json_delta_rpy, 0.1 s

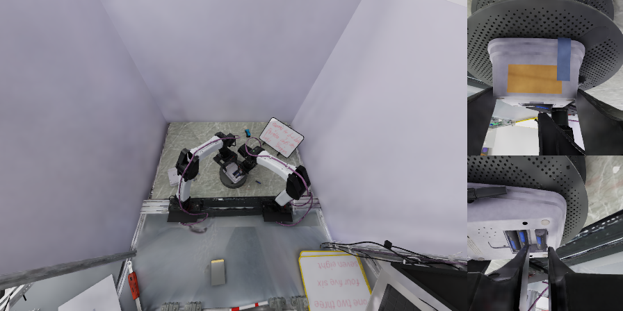R 194 -60 129, 5 15 -99, -73 -67 -14, 18. L 248 13 121, -16 -14 -98, 68 -74 -1, 84. Camera -160 12 972, 50 -3 -87, 1 -100 3

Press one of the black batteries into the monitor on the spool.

{"right": {"position": {"x": -0.2, "y": -0.4, "z": -0.6}, "rotation": {"roll": 0.1, "pitch": -0.6, "yaw": 0.0}}, "left": {"grip": 0.44}}
